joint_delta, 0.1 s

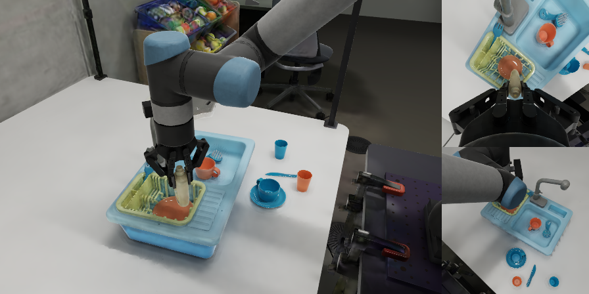R joints -184 -65 109 -134 -90 41, 566 94 180, -1 0 -100, -71 -71 1, 25. Camera 282 541 642, 31 -75 -59, -92 -39 0

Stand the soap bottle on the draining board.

R496479529490501603475
